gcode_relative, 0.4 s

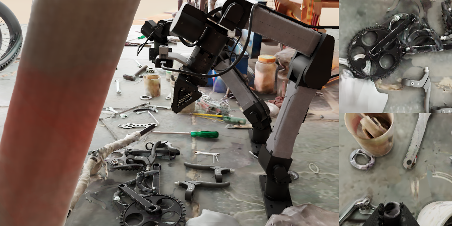R 421 -535 204, 9 -63 -77, -99 -13 0, 14. L 275 218 314, 47 2 -88, 1 -100 -1, 94. Camera 206 1013 612, 10 -92 -38, -99 -11 0

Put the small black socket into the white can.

T1 G91 G1 X-50.2 Y11.0 Z11.8 A6.1 B1.1 C4.4 S0.0
